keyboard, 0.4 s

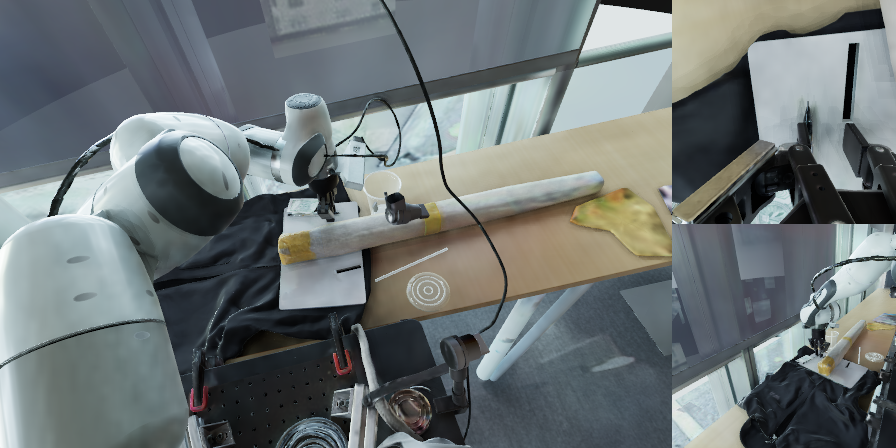R -112 790 635, 2 100 -2, -8 -2 -100, 31. Camera 829, -10 79 60, 99 12 0

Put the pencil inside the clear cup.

> x31
